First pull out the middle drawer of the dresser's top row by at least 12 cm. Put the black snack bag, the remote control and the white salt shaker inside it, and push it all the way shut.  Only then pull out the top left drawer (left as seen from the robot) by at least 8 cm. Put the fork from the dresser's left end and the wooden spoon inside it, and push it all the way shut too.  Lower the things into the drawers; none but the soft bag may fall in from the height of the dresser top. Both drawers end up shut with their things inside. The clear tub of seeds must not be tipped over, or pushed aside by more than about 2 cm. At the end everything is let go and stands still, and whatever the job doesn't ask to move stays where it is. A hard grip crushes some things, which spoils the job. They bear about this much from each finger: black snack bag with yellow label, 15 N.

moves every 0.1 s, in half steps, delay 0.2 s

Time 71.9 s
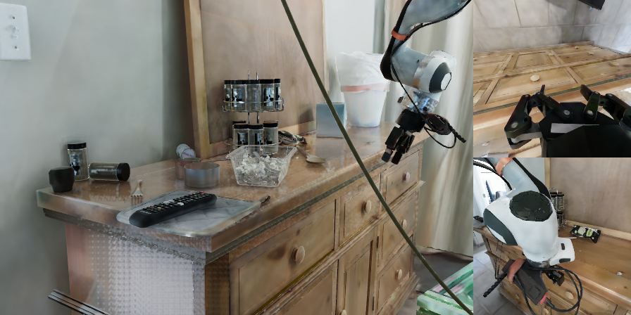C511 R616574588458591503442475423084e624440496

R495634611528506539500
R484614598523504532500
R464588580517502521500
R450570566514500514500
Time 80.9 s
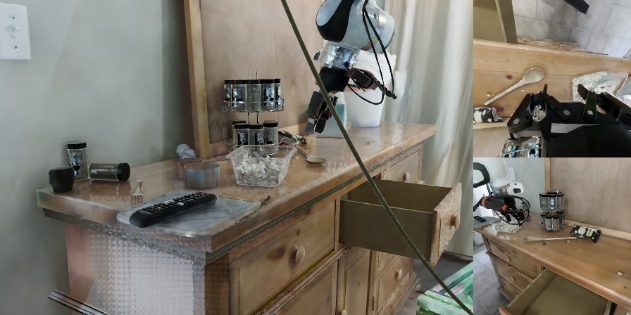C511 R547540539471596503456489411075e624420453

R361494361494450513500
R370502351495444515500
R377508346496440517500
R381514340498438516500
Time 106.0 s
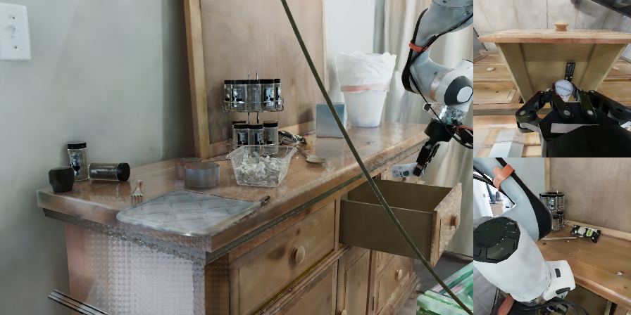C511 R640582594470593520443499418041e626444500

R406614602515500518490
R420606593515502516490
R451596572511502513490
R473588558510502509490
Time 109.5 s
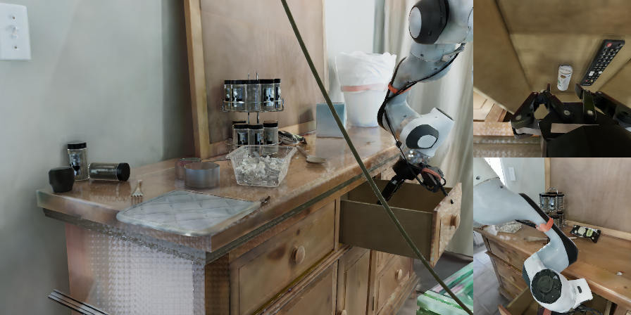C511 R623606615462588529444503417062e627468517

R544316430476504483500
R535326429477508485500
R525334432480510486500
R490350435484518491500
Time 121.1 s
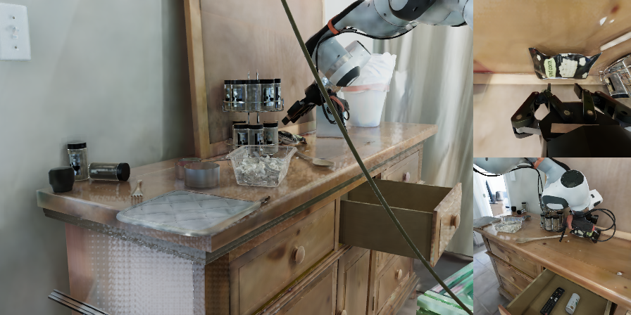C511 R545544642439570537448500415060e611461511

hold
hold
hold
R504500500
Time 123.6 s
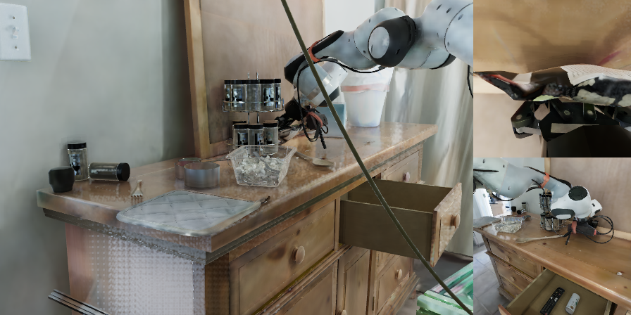C511 R530558649439571535451501413060e603485517

R578504451490494485500
R580502446490494485500
R584500440487494483500
R588498434487494482500
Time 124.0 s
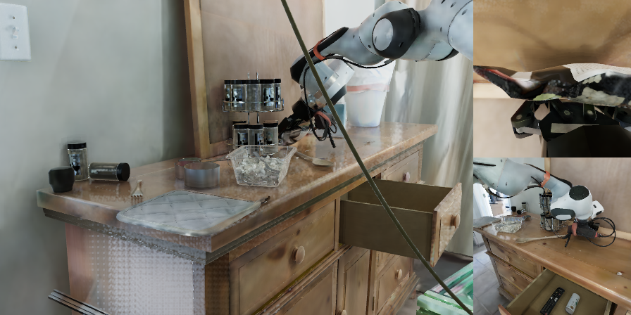C511 R538559648442574534450501413060e605480516

R595496429486492480500
R600494425484494480500
R607494421484494480500
R612494417483494479500
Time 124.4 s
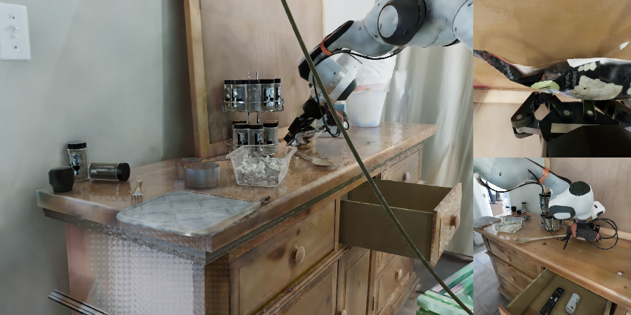C511 R549560644448580531451502413060e608472515

R616494413481494477500
R616490411481496477500
R618486410481496477500
R617486408481498479500
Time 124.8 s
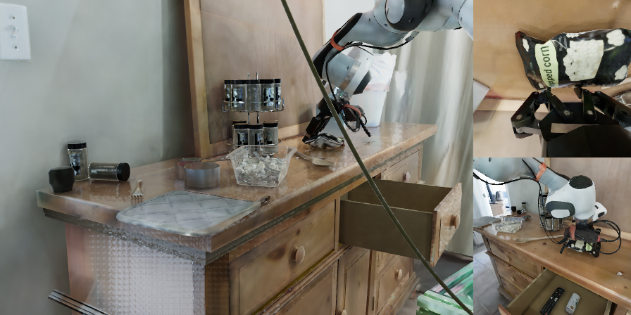C511 R565560638457587526452503412060e611464512

R615486409481498479500
R613486410481498479500
R611486410483500483500
R609486411486500486500
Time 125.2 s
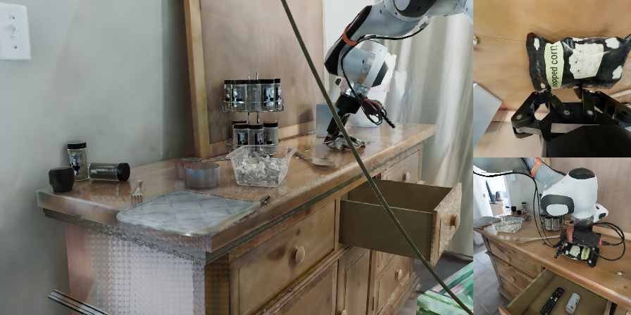C511 R582560631468593519454503411060e614456508

R609486411488500492500
R609486411492498495500
R606478408493496498500
R603472407496496500500
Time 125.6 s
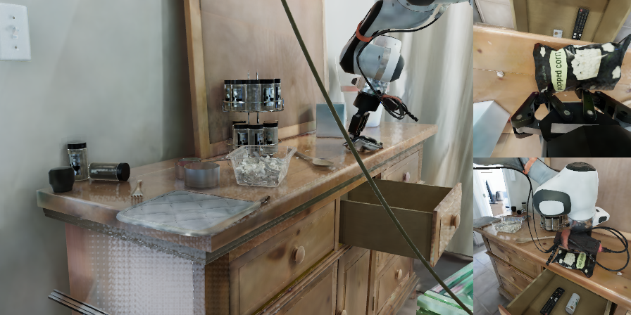C511 R599560624476596515453502412060e618450504

R598458409491500493500
R593448408485506484500
R579440416478514472500
R568438425473522463500
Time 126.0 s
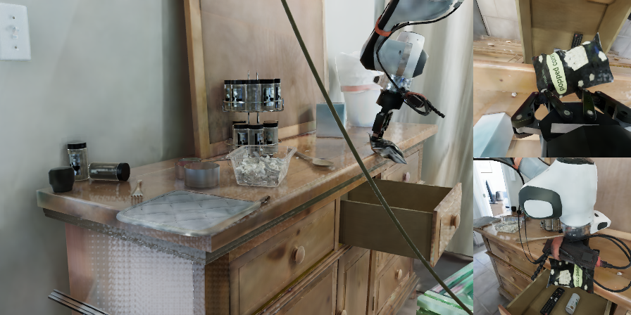C511 R617558616479597513451501413060e623444500

R534454442478518472500
R508472459487512483500
R498488473493506494500
R500496477495504498500
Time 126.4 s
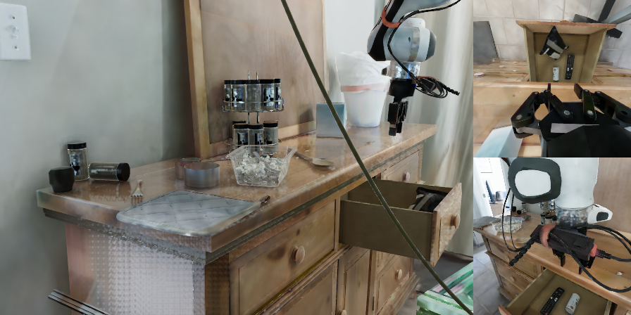C511 R628550608495600504445501417060e623439495

R502496478
R500496478
R497496482
R496494484
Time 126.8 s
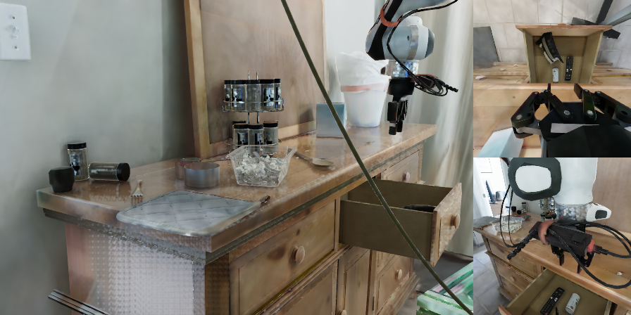C511 R628550607497600503443501418060e622439494

R495494487
R495496491
R495498493
R497500497
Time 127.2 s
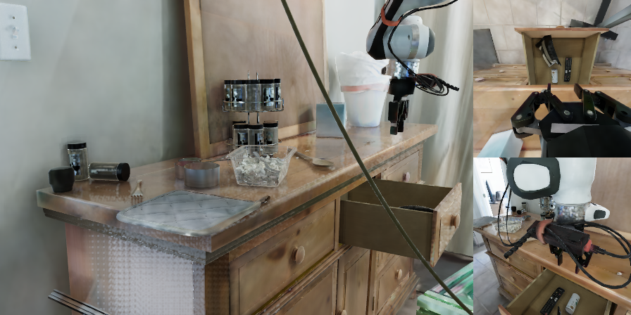C511 R628550606498600502443500418060e622438494

hold
R501502504
R502502506
R502502506
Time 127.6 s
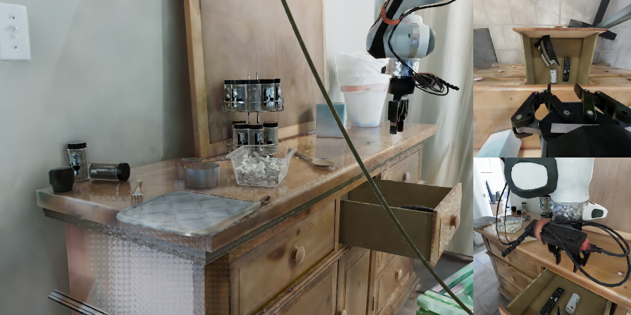C511 R627549605497600501443499418060e622437493

R502502506
R502502506
R502502506
R502502506
R502502506
R532522483500500504492
R562544461498500507492
R595570434497500514482
R612584417496498519488
R616586406498498522480
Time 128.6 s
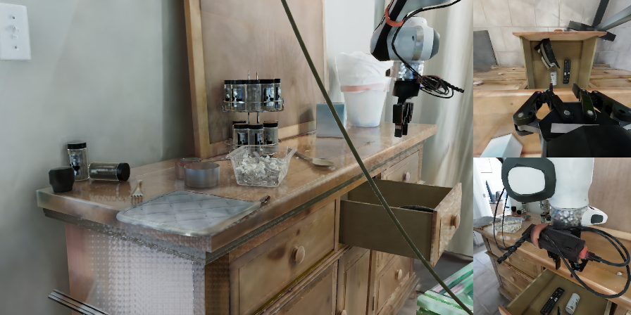C511 R633553602497600500442498419050e624437493

R615582402500498523489
R609580405500498523479
R606580408500498523487
R593590417505498524480
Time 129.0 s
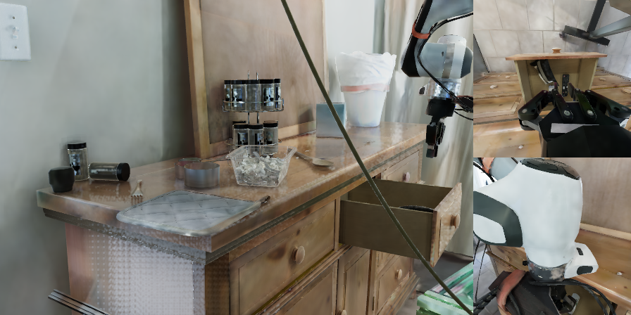C511 R652567588488599496441489420030e632438494

R584604429509498522488
R561630442517500521485
R542650454521500522492
R523650472519500516492
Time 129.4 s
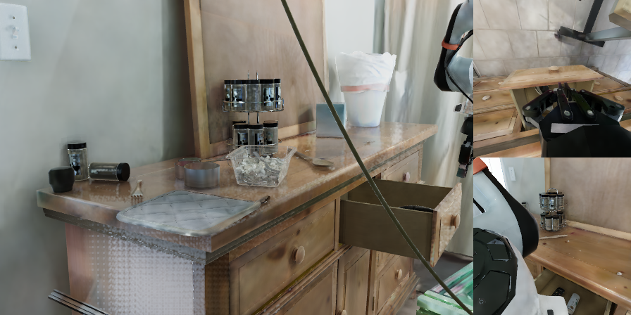C511 R668580574476597496442483420009e642440496

R513642484517500511500
R503626503513498506500
R499614515510498503500
R502578523507498502500
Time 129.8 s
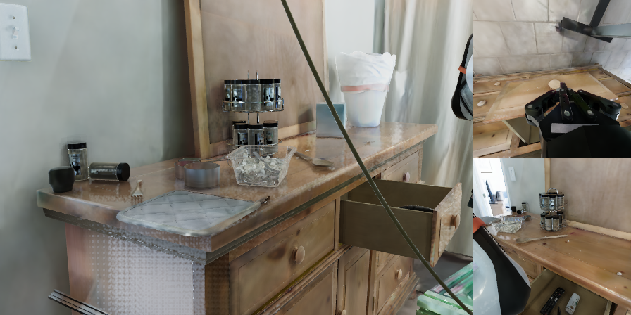C511 R672601567468595503443483420000e650448502

R507548523506498500500
R510524522506498500500
R512510519506498500500
R510506515506500500500
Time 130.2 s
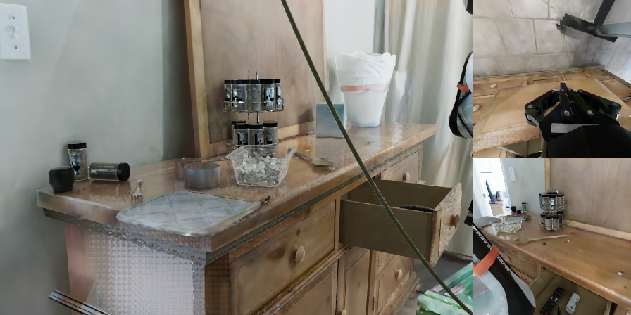C511 R670612567467594504443483419000e653456507

R509506512506500500500
R507508506
R505508502
R503508501
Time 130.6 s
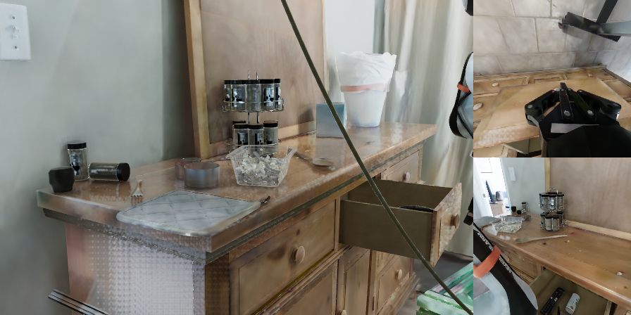C511 R671612569467594506443485419000e653457507

R501504502
hold
hold
hold
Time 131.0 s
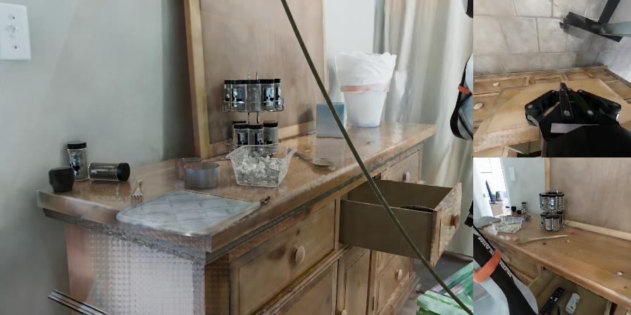C511 R672613569467594506443486419000e654457508

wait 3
R481498512501500502500
R462498525502500506500
R432498545505502509500
R410500562506502510500
R388500577507502512500
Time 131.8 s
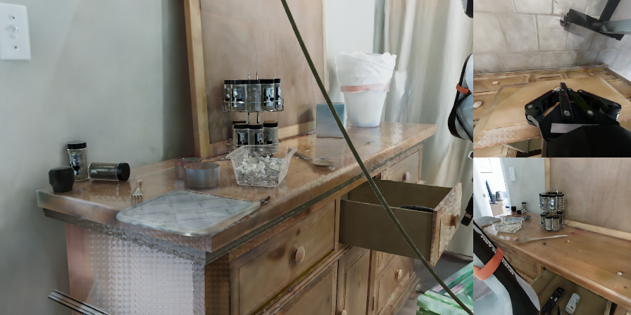C511 R669613571466594508444486419000e653458508

R370500591508502516500
R359500597508504516500
R358500599508506516500
R358502599506506515500
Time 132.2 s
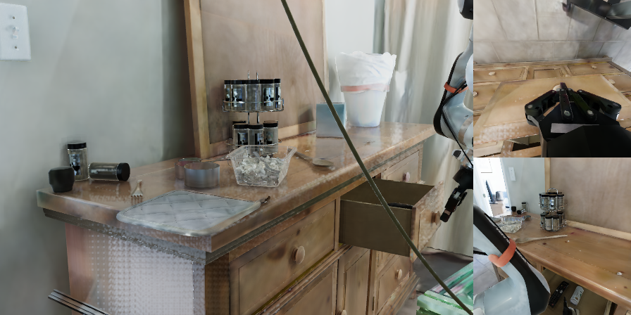C511 R655612581461591512445487418000e652460510

R359504597506506515500
R361504596506506515500
R363506595506506517500
R385506580505504513500
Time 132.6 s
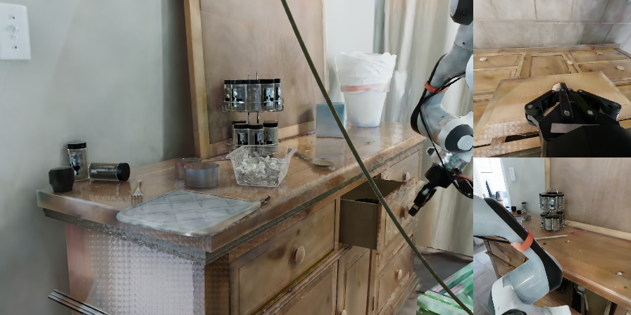C511 R636612594455587517444487418000e649464513

R408506567504504511500
R428506553501504508500
R442506544500504506500
R447506540500504506500
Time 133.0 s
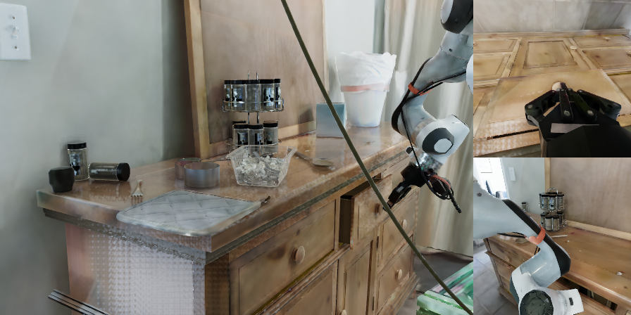C511 R621612604449584521444487418000e645469516

R447506540500504506500
R456506532
R468506523
R478506515
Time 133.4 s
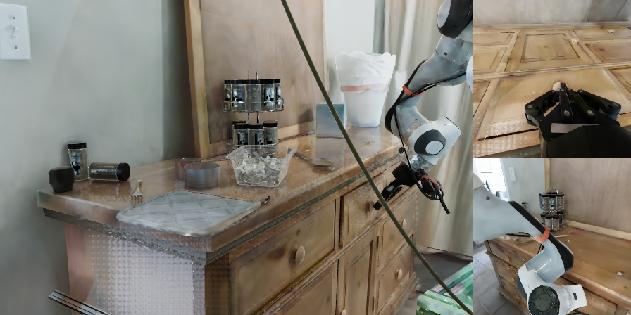C511 R615612609447582523444487418000e644472518

R483506511
R484506508
R486506508
R485506506
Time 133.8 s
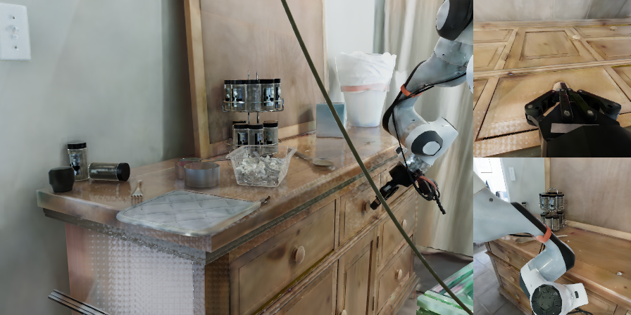C511 R613612610446581523444486418000e644473518

R485504506
R485504506
R485504506
R485502506
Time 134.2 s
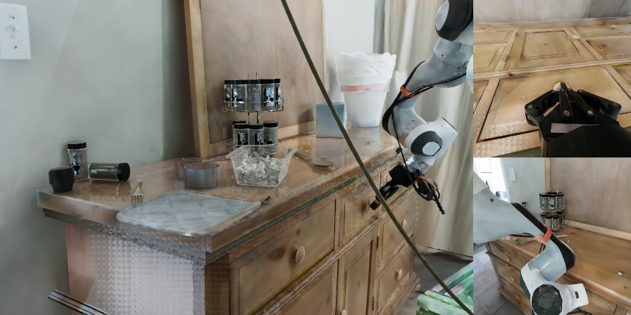C511 R613612611447581523443486419000e644473518

R485502506
R485502506
R485502506
R501490463488496490500
R516480423475494480500
R516468374464492478500
R517452333457492478500
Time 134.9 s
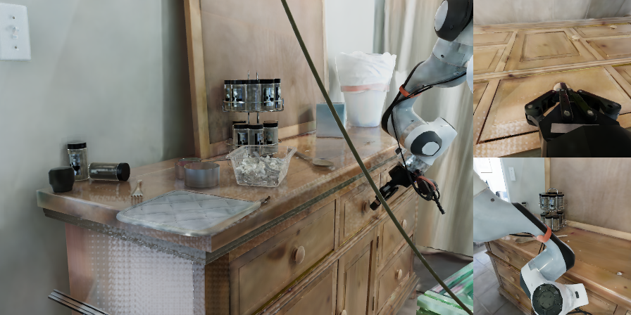C511 R613613610448582522442485420000e642472518

R492446306457494493500
R472446292459496505500
R447452289462498519500
R432456290465500526500
